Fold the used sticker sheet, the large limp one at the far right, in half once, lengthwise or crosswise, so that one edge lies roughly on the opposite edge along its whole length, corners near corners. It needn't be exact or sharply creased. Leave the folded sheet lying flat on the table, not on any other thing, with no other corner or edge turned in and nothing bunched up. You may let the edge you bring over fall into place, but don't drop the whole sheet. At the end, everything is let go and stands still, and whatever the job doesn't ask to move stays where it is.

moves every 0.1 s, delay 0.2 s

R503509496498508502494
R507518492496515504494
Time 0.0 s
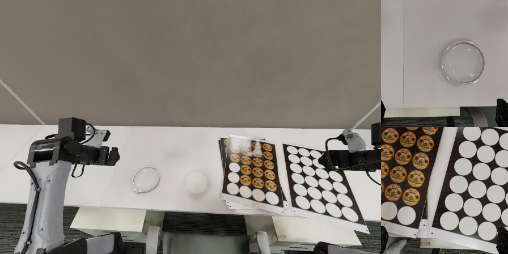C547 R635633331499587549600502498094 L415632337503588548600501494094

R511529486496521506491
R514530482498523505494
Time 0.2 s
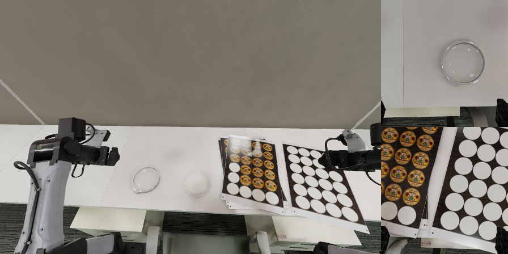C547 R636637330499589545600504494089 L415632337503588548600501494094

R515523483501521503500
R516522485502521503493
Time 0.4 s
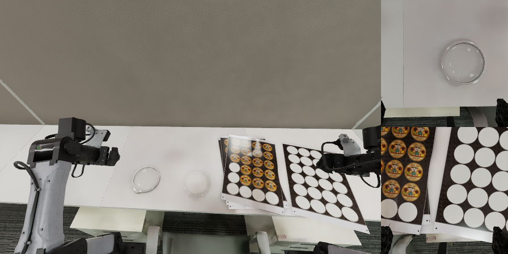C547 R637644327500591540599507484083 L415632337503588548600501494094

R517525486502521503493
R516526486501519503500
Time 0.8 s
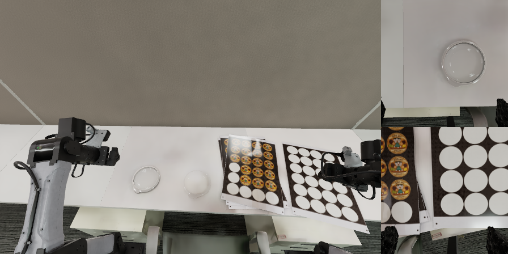C547 R641655321504593537593510465077 L415632337503588548600501494094

R515523488501519502500
R515525487500520502493
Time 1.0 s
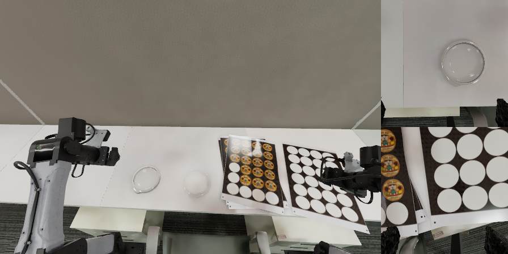C547 R643660319505594535589511457071 L415632337503588548600501494094

R516526487500522502493
R514521488500519502500
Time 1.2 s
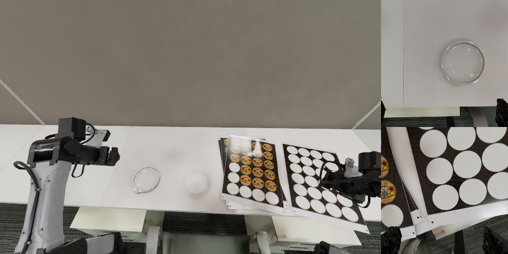C547 R645665317507594533585512449068 L415632337503588548600501494094

R515522487500521502494
R516524487500522503494
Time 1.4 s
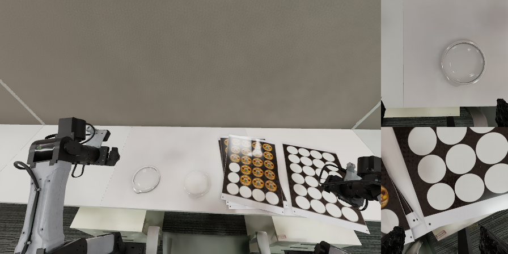C547 R646671314507595529579512440065 L415632337503588548600501494094

R512519489500518502500
R512520488499520502493
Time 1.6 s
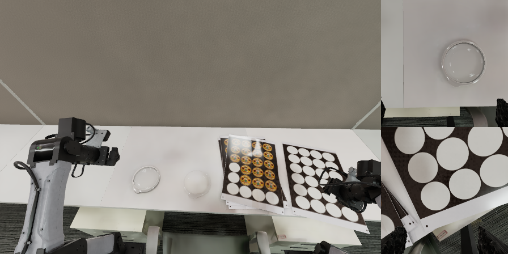C547 R648675312508596528573513433059 L415632337503588548600501494094

R513522489498522502493
R516529484497526504490
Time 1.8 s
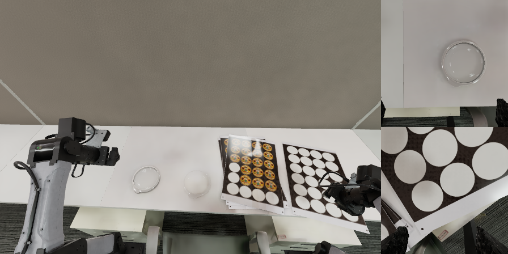C547 R649678310509596526567513427056 L415632337503588548600501494094

R516531483495528505494
R515531485495528505491
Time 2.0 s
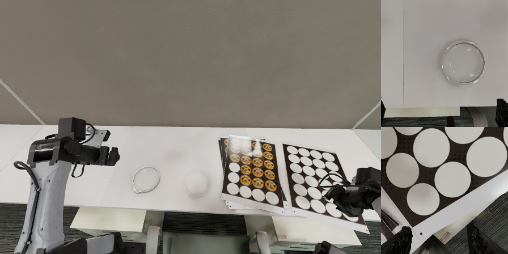C547 R651683308509597523558514419050 L415632337503588548600501494094

R514530486494528505493
R513528486495528505490
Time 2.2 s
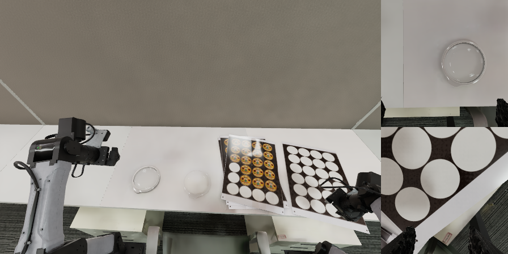C547 R653688305509598519546513412045 L415632337503588548600501494094

R512526486494529505494
R511523487494528506494
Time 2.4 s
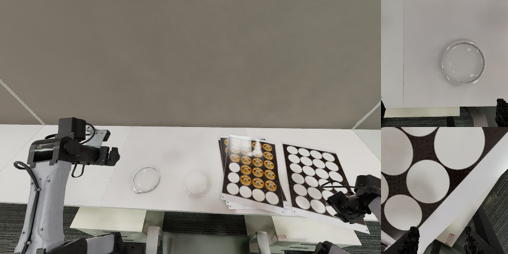C547 R655693303508599515534511407038 L415632337503588548600501494094

R509521488494527505500
R506515489495521504500
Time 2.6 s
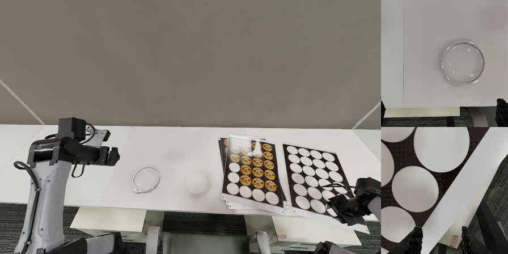C547 R657696302507599511521510403034 L415632337503588548600501494094

R504513489495519504500
R503511489495518504500
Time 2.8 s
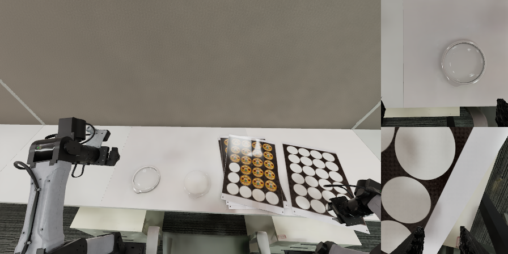C547 R658699301505599509509509401032 L415632337503588548600501494094

R502512489494518504500
R501510490495515504500
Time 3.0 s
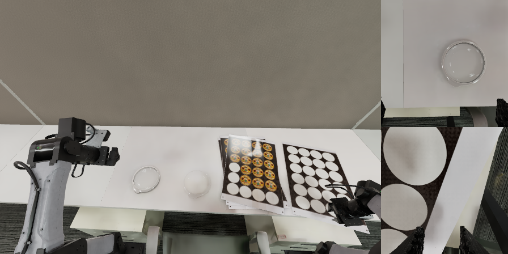C547 R659701301505600508502508400032 L415632337503588548600501494094

R501509489494515504500
R501509488494516504500
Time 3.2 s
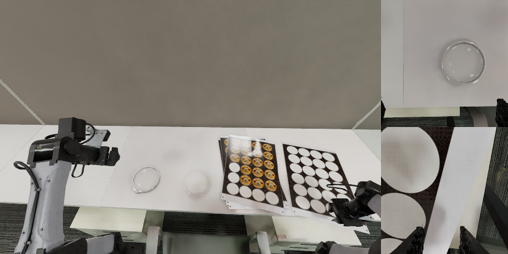C547 R660702300504600507495507400032 L415632337503588548600501494094

R500509489493518505500
R500507490494515504500
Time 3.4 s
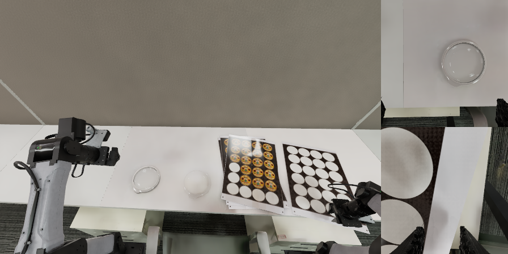C547 R660703300502600505488505401032 L415632337503588548600501494094

R500504492495511503500
R500500494497507501500
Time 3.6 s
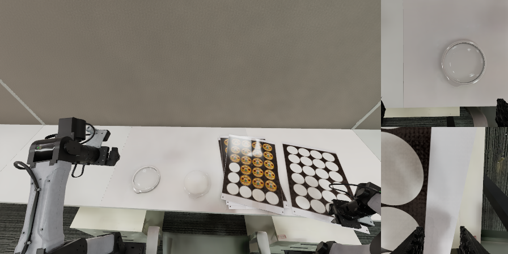C547 R660705299500600503481503402032 L415632337503588548600501494094

R500499494497504501500
R500499494497503501500
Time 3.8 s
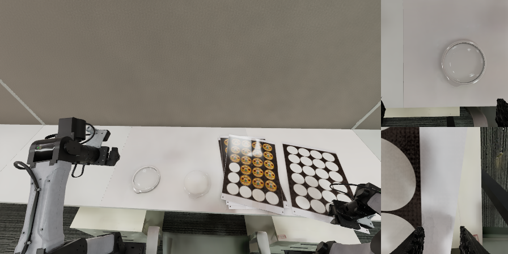C547 R660706298500600502478502403032 L415632337503588548600501494094

R499499494497503501500
R499499495497502501500
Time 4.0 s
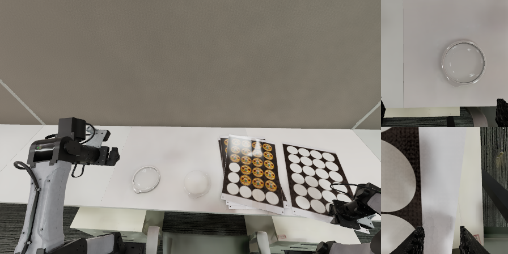C547 R660706298500600503477502403032 L415632337503588548600501494094

R498499495497501501500
R498499496497500501500
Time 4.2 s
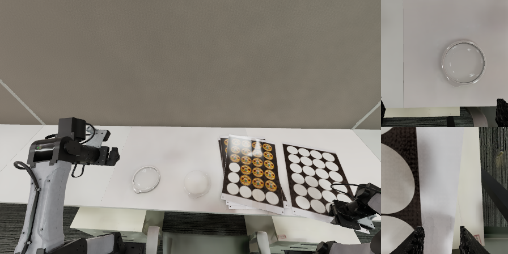C547 R660706298500600502475502403032 L415632337503588548600501494094

R498498496
R498498497
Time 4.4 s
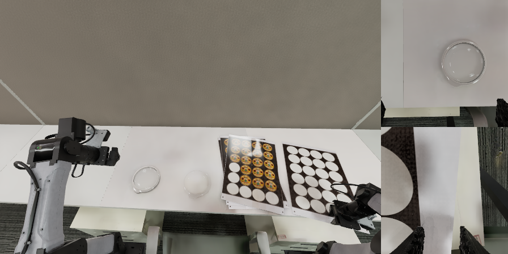C547 R660706298500600501475501403032 L415632337503588548600501494094

R498499498
hold
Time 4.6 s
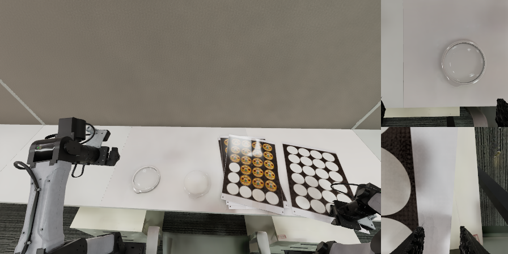C547 R660705297500600500475500403032 L415632337503588548600501494094

hold
hold
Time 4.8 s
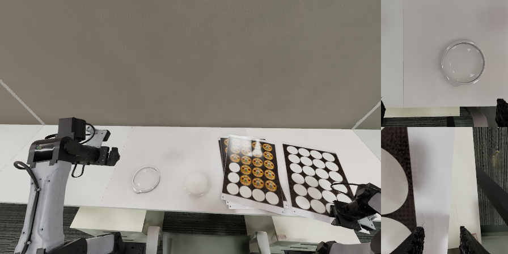C547 R660705297499600499475499403032 L415632337503588548600501494094

hold
R501503501
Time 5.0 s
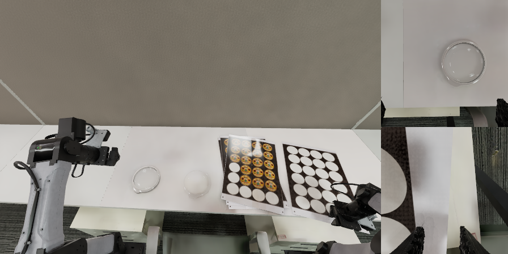C547 R660705297499600499475499403032 L415632337503588548600501494094

R501506501
R501506501
R501508501
R502510501
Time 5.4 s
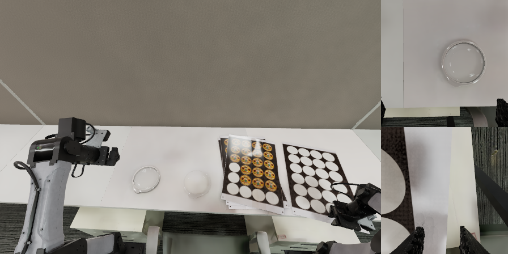C547 R660706297498600499475498403032 L415632337503588548600501494094

R502509501
R501511501
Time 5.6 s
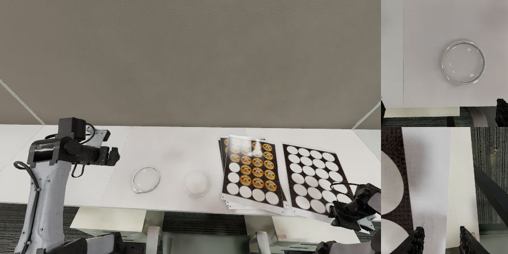C547 R660706297498600498475498403032 L415632337503588548600501494094

R501512500
R500513500
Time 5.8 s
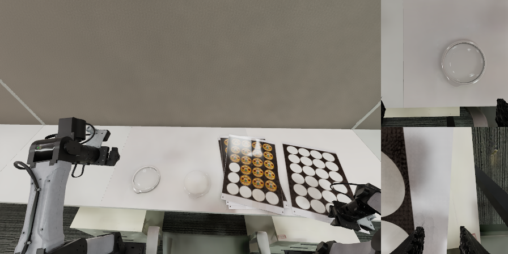C547 R660706297498600499475498403032 L415632337503588548600501494094

R500512500
R501509500
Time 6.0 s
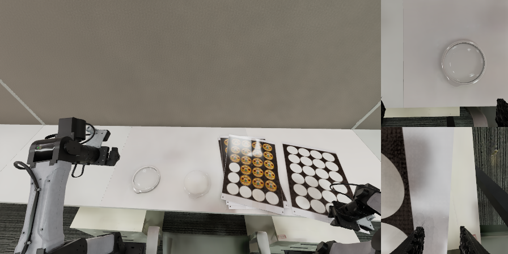C547 R660708297498600498475498403032 L415632337503588548600501494094

R501508500
R500507500
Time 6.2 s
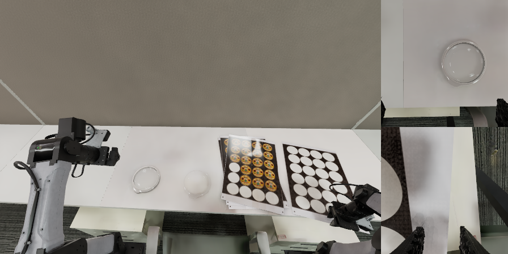C547 R660708297498600498475498403032 L415632337503588548600501494094

R500507500
R500507499
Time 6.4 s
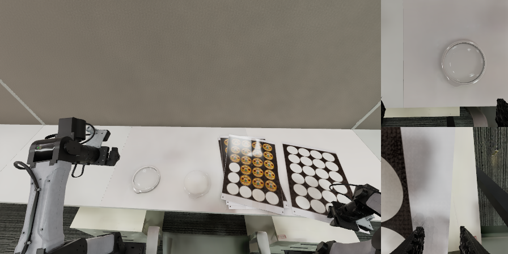C547 R660708297499600499475498403032 L415632337503588548600501494094

R500506500
R501503501
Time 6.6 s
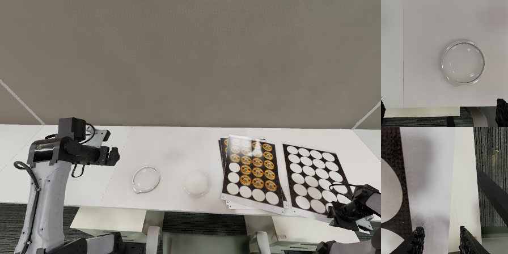C547 R660709297499600499475498403032 L415632337503588548600501494094

R501501501
hold
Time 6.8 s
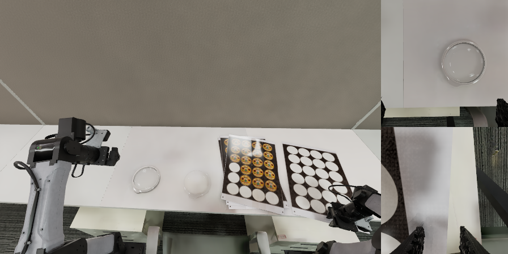C547 R660710297499600499475499403032 L415632337503588548600501494094

hold
hold
